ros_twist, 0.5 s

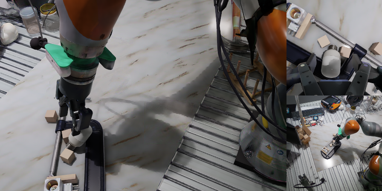R 508 226 102, 19 31 -93, 89 -46 3, 71. Camera 82 549 750, 34 -57 -75, -89 -46 -5

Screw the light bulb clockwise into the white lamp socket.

twist: {linear: {x: -0.021, y: -0.002, z: 0.003}, angular: {x: 0.12, y: -0.03, z: -0.06}}
gripper: {position: 0.070}
